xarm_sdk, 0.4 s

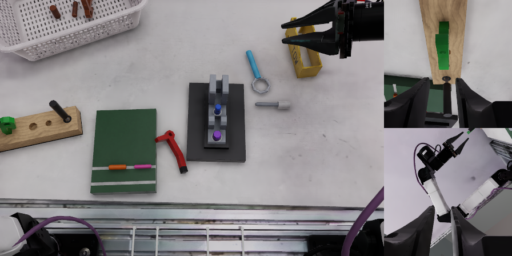R 330 -134 250, 21 90 -38, -67 -15 -73, 18. L 240 401 124, 0 1 -100, 97 23 0, 30. Camera -3 17 690, 36 1 -93, 1 -100 -1
right.set_servo_cartesian([329.7, -133.8, 250.0, -117.7, 34.9, -30.1])
right.set_gripper_position(186)
left.set_servo_cartesian([240.4, 401.0, 123.7, 179.9, -0.8, 103.2])
left.set_gripper_position(306)

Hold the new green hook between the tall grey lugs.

right.set_servo_cartesian([329.5, -133.7, 250.1, -117.7, 34.9, -30.0])
right.set_gripper_position(184)
left.set_servo_cartesian([241.6, 401.0, 110.1, 180.2, -0.4, 103.6])
left.set_gripper_position(305)
